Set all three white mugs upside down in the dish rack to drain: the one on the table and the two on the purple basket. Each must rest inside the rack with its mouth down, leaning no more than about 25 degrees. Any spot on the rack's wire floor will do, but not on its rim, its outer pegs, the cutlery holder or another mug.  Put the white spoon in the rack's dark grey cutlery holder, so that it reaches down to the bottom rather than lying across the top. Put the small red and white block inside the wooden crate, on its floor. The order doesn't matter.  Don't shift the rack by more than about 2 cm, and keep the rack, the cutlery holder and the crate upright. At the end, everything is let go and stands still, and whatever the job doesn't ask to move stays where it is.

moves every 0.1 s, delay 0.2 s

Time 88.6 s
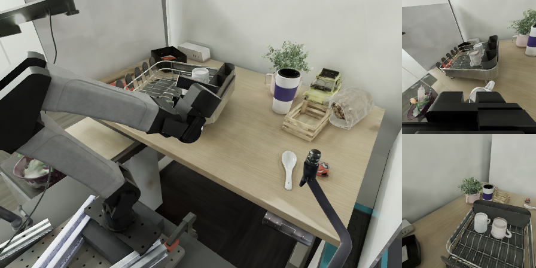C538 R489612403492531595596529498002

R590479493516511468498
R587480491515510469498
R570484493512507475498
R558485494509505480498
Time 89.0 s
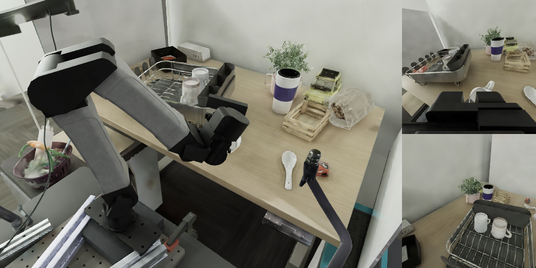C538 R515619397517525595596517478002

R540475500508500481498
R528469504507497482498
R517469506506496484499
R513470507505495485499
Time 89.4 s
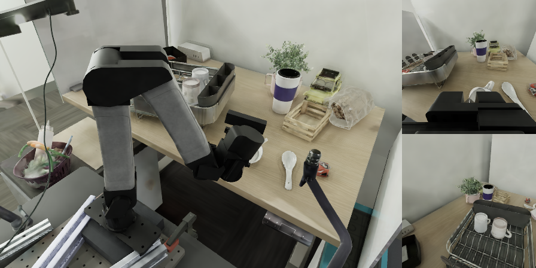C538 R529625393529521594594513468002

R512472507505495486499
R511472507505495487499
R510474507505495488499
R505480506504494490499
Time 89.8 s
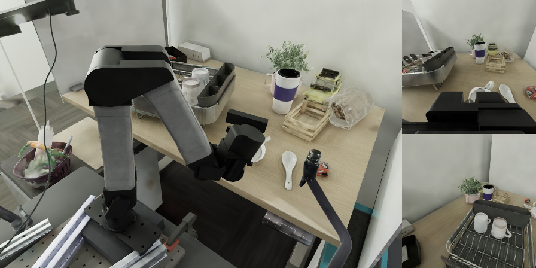C538 R531623394530519594594510468002

R500488504503495493499
R498494502502496496499
R498498501
hold
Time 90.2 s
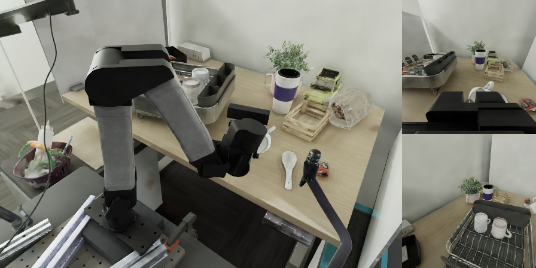C538 R533617395528513595596502471002

hold
R500502499
R500502499
R500502499
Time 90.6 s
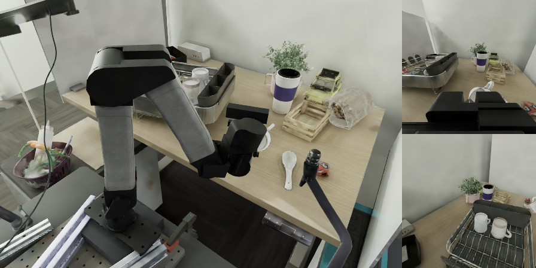C538 R533617395526511596596501473002

R500502500
R500502500
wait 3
R501507498
R501513497500501499499
R501521495500500498499
R499524494500500496499
R495525492500499496499
R492522490500497495499
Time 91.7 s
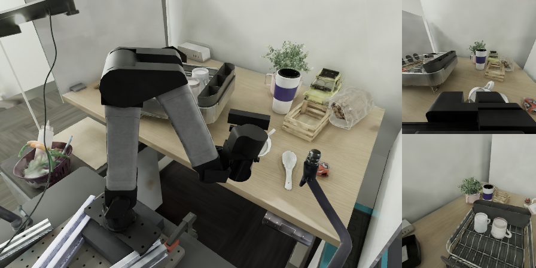C538 R534622394527512595596503472002

R492517488500497494509
R491518486499498496500
R489521485
R488522485499498500514
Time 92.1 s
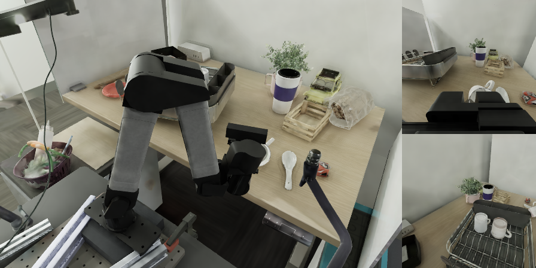C538 R533628391527510596596500473002

R489523485
R489522487500498500496
R490517490500499500488
R491514493
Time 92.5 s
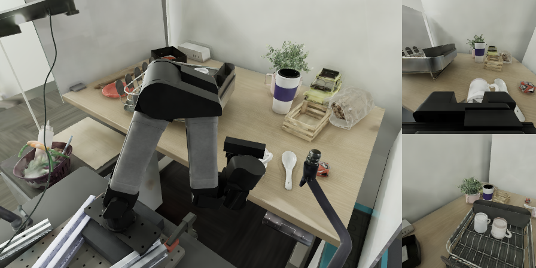C538 R532635386528511595596502472011

R492509497
R492508499
R492507499
R492506499
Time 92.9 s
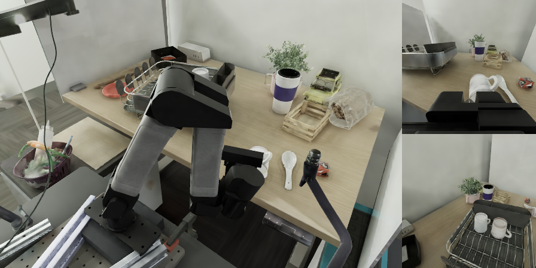C538 R531638383528510596596500472002

R492506499499500503500
R493506500499500503500
R493506500500500504500
R494505500500500505500
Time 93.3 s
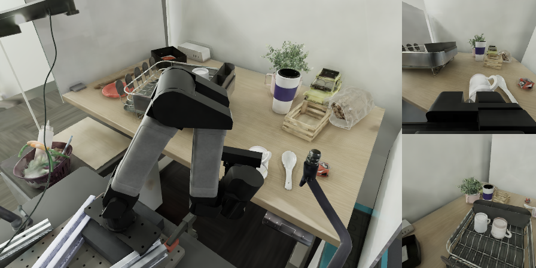C538 R531638383528510596596498472002

R495505500500500505500
R496504500500500505500
R496504500500500505500
R496504500500500505500
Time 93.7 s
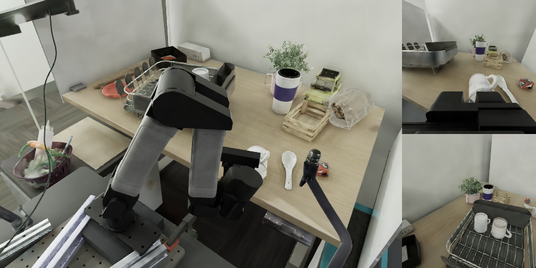C538 R531638383528511596596498473002

R496504500500500505500
R497503500500500504500
R498503500500500503500
R499502500
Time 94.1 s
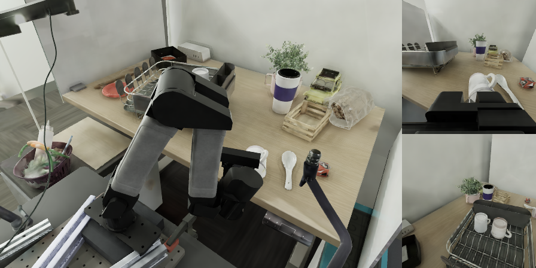C538 R530638383527511596596499473002

R499502501
hold
hold
R499501500500500501511
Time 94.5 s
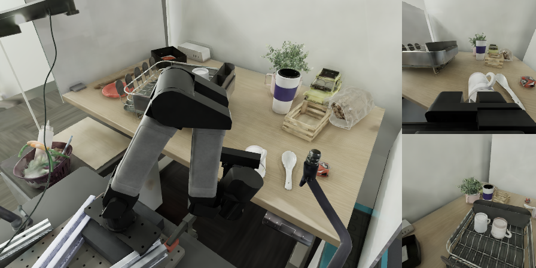C538 R530639383527511596596500473003

R499501500500500501511
R502499500500500499507
R509493500500500493500
R511491500500500491500
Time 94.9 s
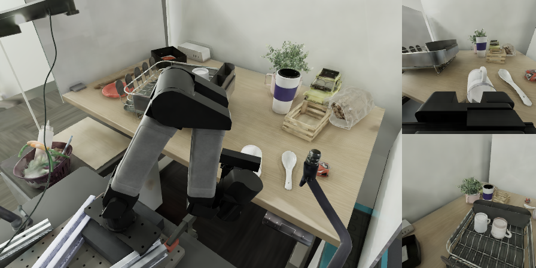C538 R527641383526514596596509473014

R511491500500500491500
R511491500500500491500
R510491500500500491500
R506492495500500493500
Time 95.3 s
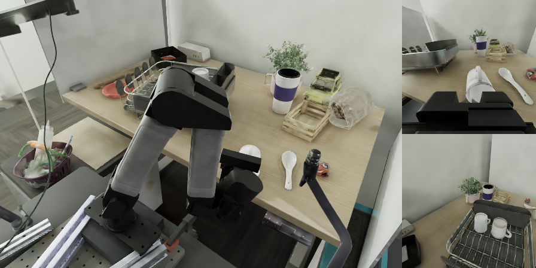C538 R527641383526514596596509473013

R500495490499499496500
R494497482499500499508
R489496477498500502508
R485496476494502506506
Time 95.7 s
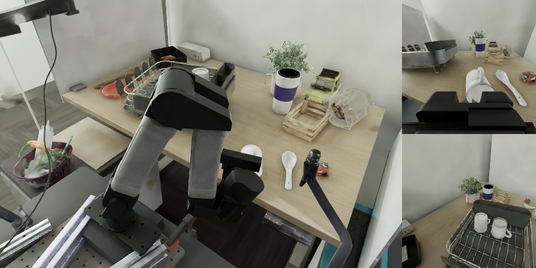C538 R529640381528513595596505472015

R480499477491504510500
R480500480485506513500
R481504480479509515500
R483503482472510516500
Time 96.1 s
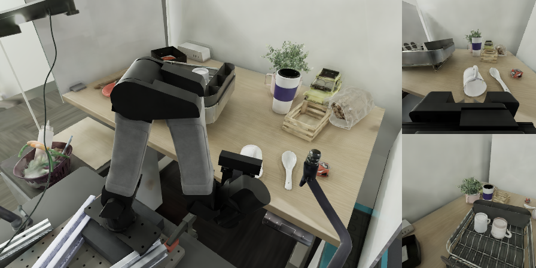C538 R528637374532519593594503467022

R484501482467509516500
R486496486462507516507
R487492488459505517507
R487488491457505517515
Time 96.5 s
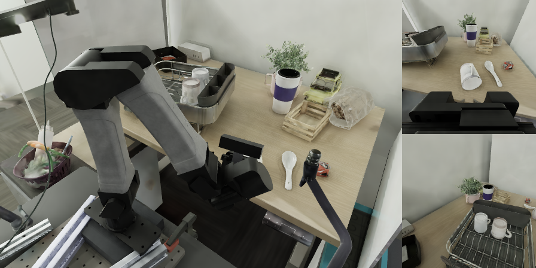C538 R528633369538542582591501458023

R487486491457505516511
R486487494456506516520
R487487495456507515512
R489491499456507515519
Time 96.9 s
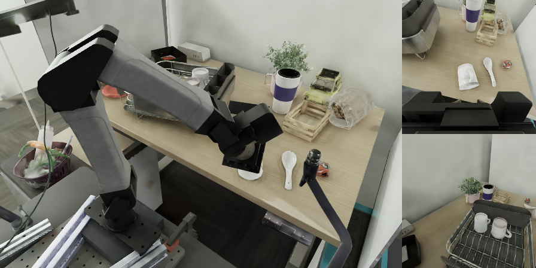C538 R531624373534571562591491460043

R488495500455508515510
R488499500455507514515
R488498501455507513506
R490502500454506511506
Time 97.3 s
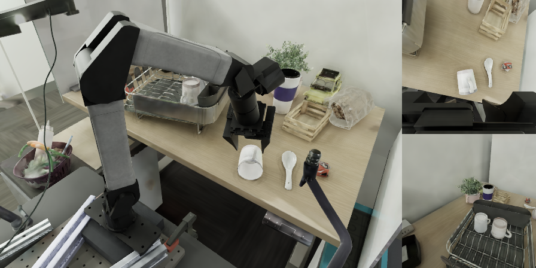C538 R534618383528590532592483466067

R493504500454506510500
R494511500456505509500
R496514499458504508500
R497517500467502506500
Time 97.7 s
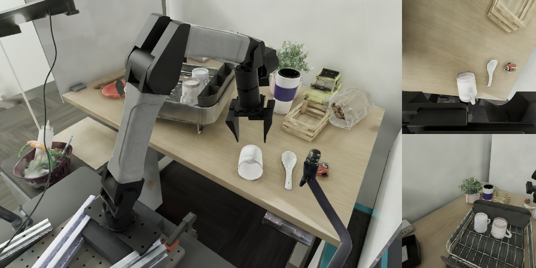C538 R537620393522598496593478471073

R499518503475500504500
R496507496484500503500
R494497491489500502500
R493491487492500502500
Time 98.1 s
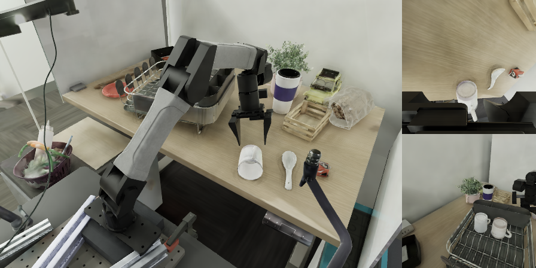C538 R540629400518594471594474477073

R494491489493500501500
R495491491494500501500
R496492492495499501500
R496494493496499501500
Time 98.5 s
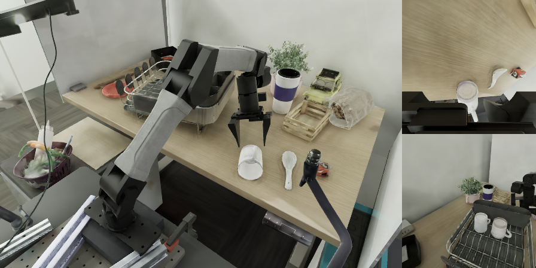C538 R539629399518592466594474477073

R497497496497499501500
R497498498
R498499499
hold
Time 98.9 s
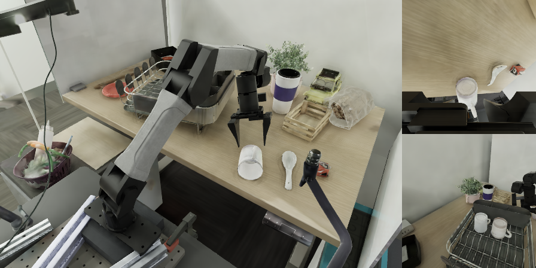C538 R538628398517591463594474479073

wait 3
R500500502500500497500
R500501503499500495500
R499501505498500491500
R500501508498500487500
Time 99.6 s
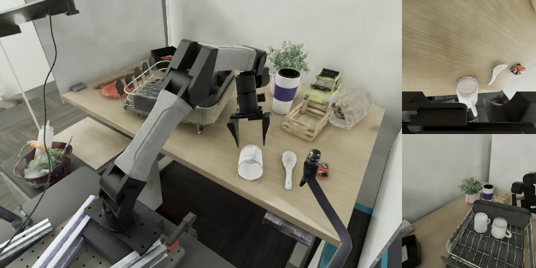C538 R538628397517591461594473480073

R502502508498501487500
R506501507499502487500
R510504504499503490500
R510510499497504493500
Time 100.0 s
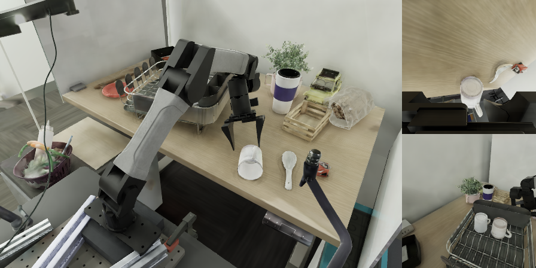C538 R535629398522586454593468484073

R511517497496504496500
R511522497496504498500
R510520498497504499500
R508516498498503499500
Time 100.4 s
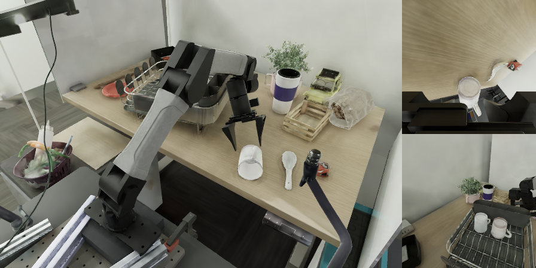C538 R536630397526583451591462485073

R509512498498503498500
R508511496498504499500
R508512496498504499500
R507513494498504500500
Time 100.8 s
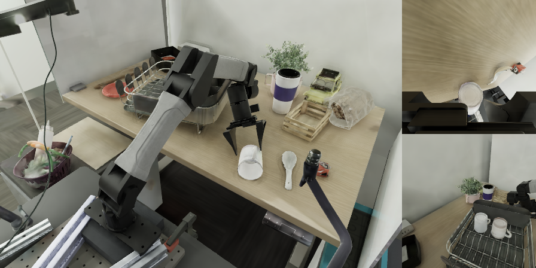C538 R537634398526582448591461485073

R506513494498503500500
R505511495498503500500
R504509496
R504507497
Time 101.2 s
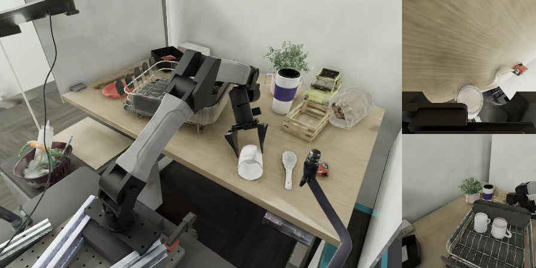C538 R538637397525581447591461484073

R504506497
R504505497
R504506497
R503505497
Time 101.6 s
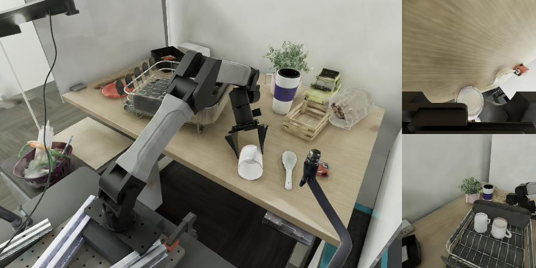C538 R539637397526580446591461484073

R501503498500501501460
R500501499500500500460
R500499501501500500460
R500499501501500500460
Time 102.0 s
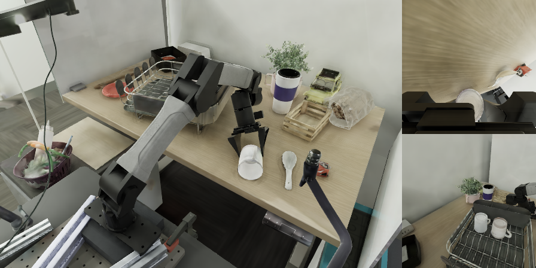C538 R540639396524580445590461483064

R500499501501500500460
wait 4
R499491503504498501490
R498482504508497501490
R491467508514495504490
R487453514521493506490
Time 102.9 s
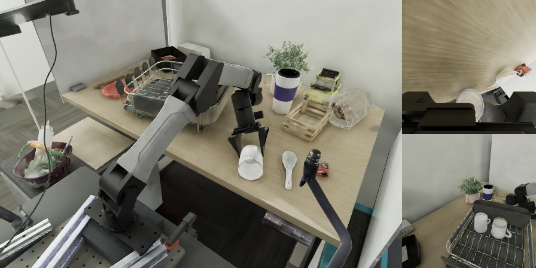C538 R539639396524580445591461483063

R481444521528491508490
R473443525531489511490
R465449526530488513490
R460454528529486513490
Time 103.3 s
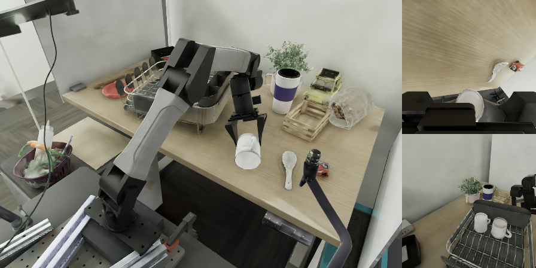C538 R535625398522589460593469481063

R453459528526485514490
R446460530525483513490
R440461532524482513490
R437462532524482513490
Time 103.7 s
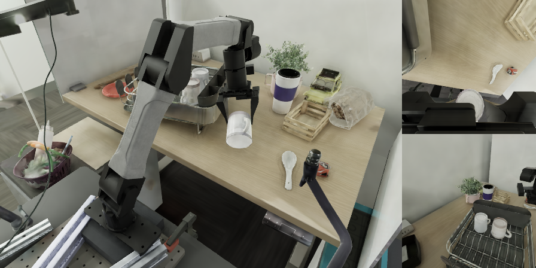C538 R527610404517598488597481483063

R436464533523482514490
R435466533523482514490
R434468535522481514490
R435468538523481514490
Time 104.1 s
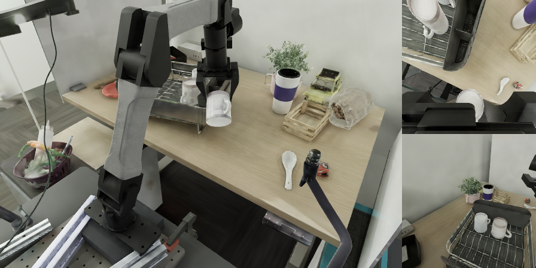C538 R511599414508599512600493495063

R437469543523480513490
R441468547525480513490
R446468555527480511490
R450467561529480510490
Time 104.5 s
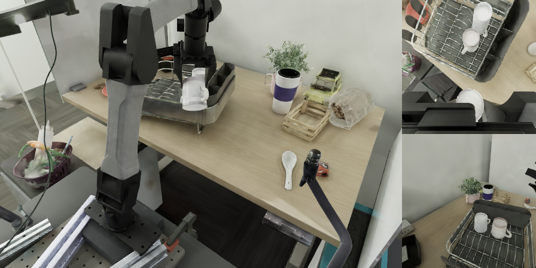C538 R493592424491595529599506512063

R454470567530479510490
R456476572530478510490
R459486576529478510490
R461494577527478510490
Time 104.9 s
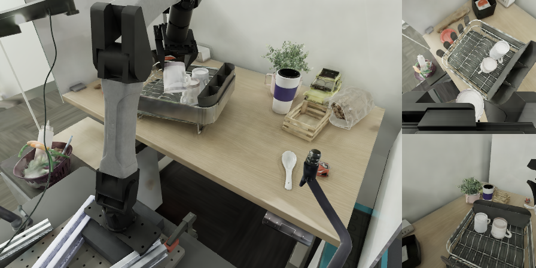C538 R478585439475585546595511530063

R462497578527478510490
R463494578529478510490
R463493577530478510490
R464492575531478509490
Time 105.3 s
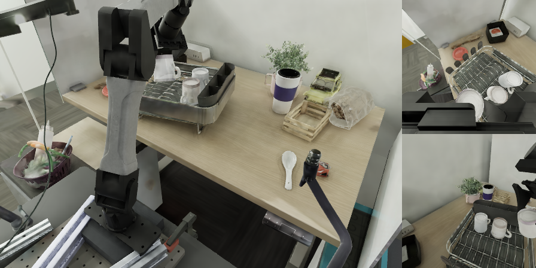C538 R468587459458572555586513549063

R466495571530479508490
R468499566529480506490
R473507553525484504490
R478513543522487502490
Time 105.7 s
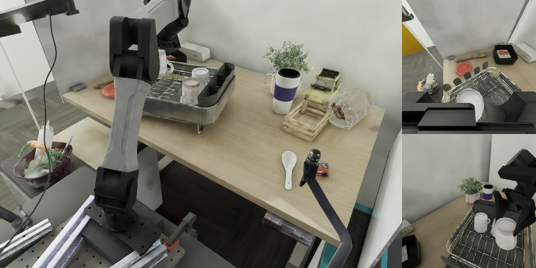C538 R459591478442555560576510564063

R484521528517491501490
R488531520512493501490
R490539512507495501490
R490535509507496500490
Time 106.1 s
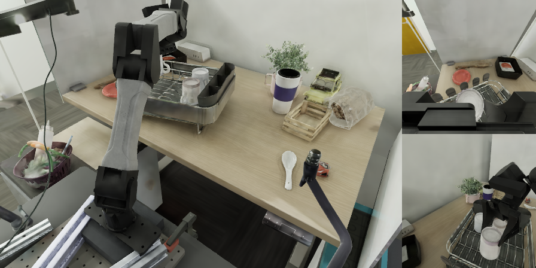C538 R455598489435545562570503571063

R490529507507496500490
R489525505506496501490
R490516504505496501490
R490511504505496501490
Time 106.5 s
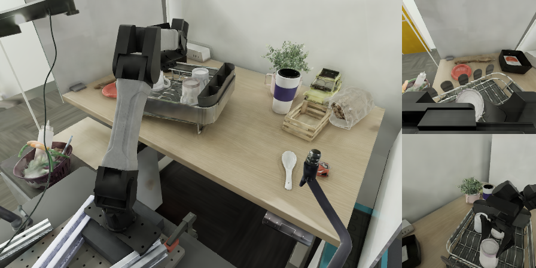C538 R454612488435546560570504572063

R490506504505496501490
R490505503504496501490
R490503503504496501490
R490502503503496501490
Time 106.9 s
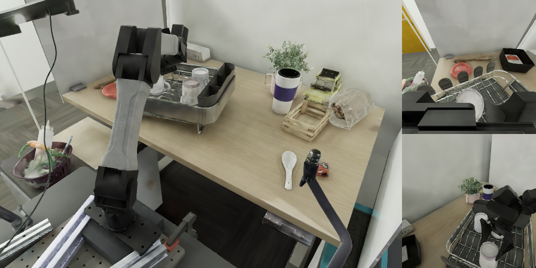C538 R454615488435545561570504572063

R490502502503496501490
R490502502503496501490
R491503502503496501490
R494503501502497501490
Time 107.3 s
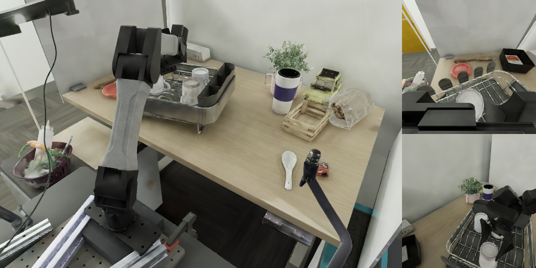C538 R453615489434545561569503572063

R498504501
R501504500
R502503500
R502501500
